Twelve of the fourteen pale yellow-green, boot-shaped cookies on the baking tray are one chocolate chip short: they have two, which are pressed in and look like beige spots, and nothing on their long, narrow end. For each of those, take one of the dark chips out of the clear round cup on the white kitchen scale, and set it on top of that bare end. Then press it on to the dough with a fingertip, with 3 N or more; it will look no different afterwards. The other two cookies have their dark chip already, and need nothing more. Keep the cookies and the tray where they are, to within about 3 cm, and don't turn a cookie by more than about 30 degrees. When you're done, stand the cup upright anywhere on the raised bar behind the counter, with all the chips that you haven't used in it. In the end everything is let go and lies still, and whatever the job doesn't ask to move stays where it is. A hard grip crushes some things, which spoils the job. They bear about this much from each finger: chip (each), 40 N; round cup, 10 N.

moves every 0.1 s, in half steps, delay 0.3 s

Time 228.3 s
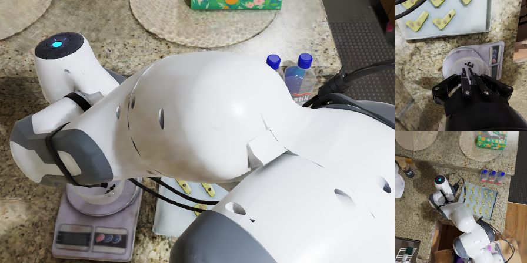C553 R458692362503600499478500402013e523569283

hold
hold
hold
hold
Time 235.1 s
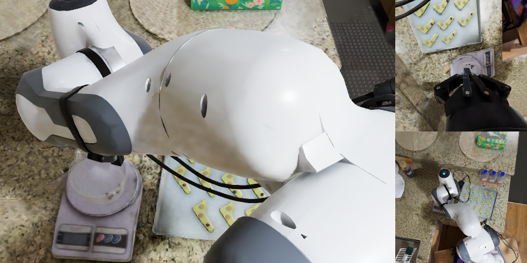C553 R472677367504600494463496407004e531565279

R699534548512584502496
R681554542512578502496
R635576531510562502496
R598590521508550500496
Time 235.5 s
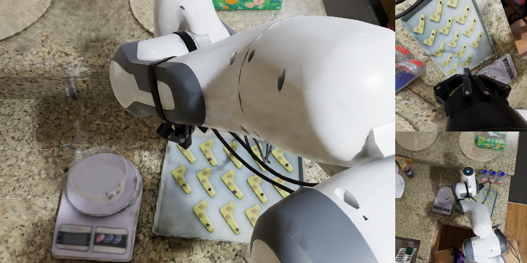C553 R510680379501600496425498434004e539563279

R546588513506532499496
R515580509506520499496
R499556506504512499496
R495536505504508499496
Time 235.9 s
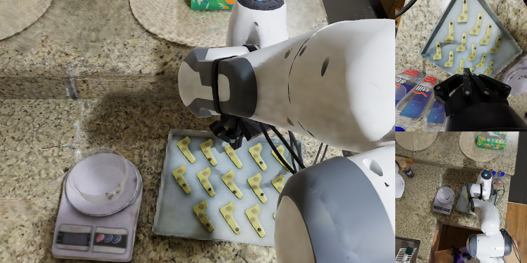C553 R526690382500600498413499451004e541564282

R495522505504506499496
R495516505506506499496
R495514505506506499496
R495514503506506499496
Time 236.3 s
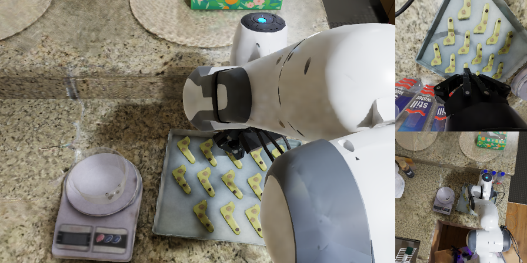C553 R527697382500600497412499453004e540566286

R496512501504506499496
R496510501504506499496
R496506501504506499496
R496506501504506499496
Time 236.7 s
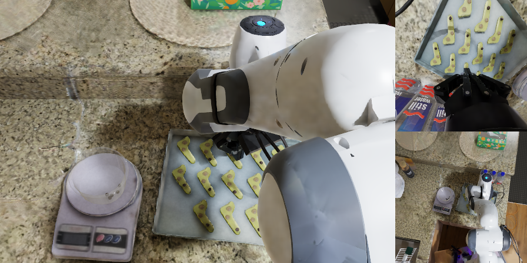C553 R527699383500600498412499453004e540566287

R496504501504506499496
R496504501
R496504499
hold
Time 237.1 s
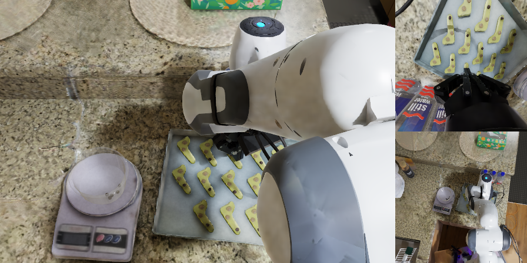C553 R526699383500600499411499454004e540566287

hold
hold
R504498501
R504498501
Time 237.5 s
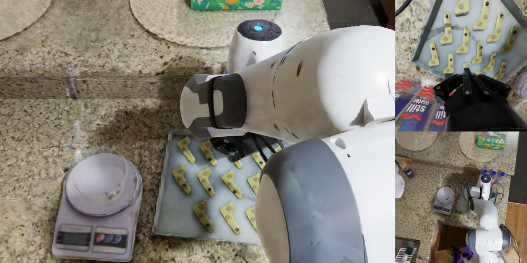C553 R525700383500600500411500455004e540566287

R504498501
hold
R502506500
R502512500
R502512500
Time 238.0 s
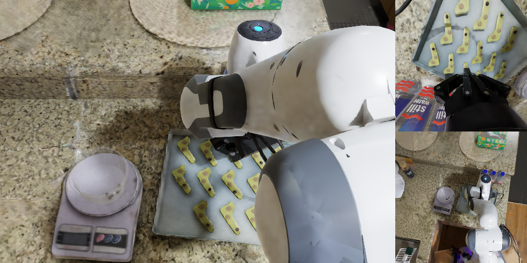C553 R526700383500600500410500456004e539566287

R502510500
R502506502
R502504502
hold
R502500502500498500518
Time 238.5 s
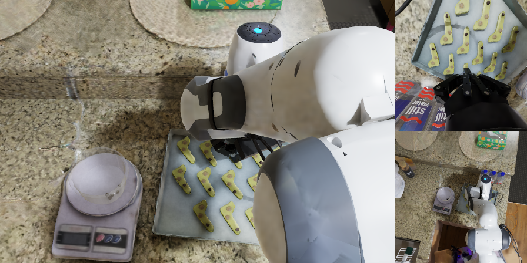C553 R526701383500600500410500456004e539567287

R502498502500498500518
R502496502500498500516
R502494502500498500507
R502490502
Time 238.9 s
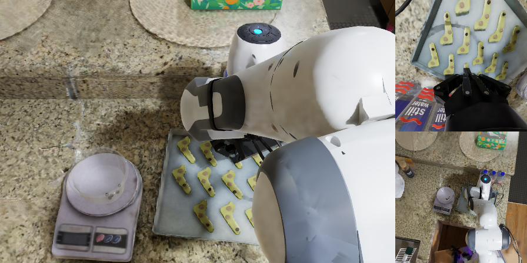C553 R526701383500600500410500456014e539567287

R502486502
R500486502
R500486502
R500486500
R500486500
R500486500
R500488500
R500492498
R501496496
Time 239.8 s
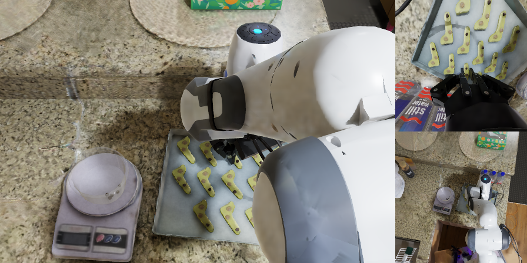C553 R526700383501600500411501455021e539567287

R501498496
hold
hold
hold
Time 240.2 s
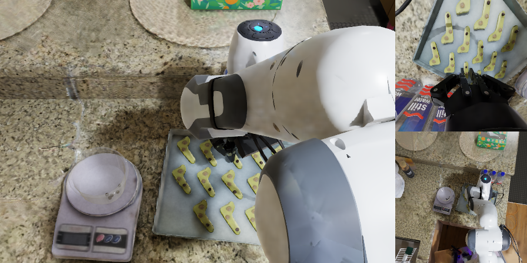C553 R526699383500600500411501455021e539566286

hold
hold
R502502498500500500479
R503502495500500500479
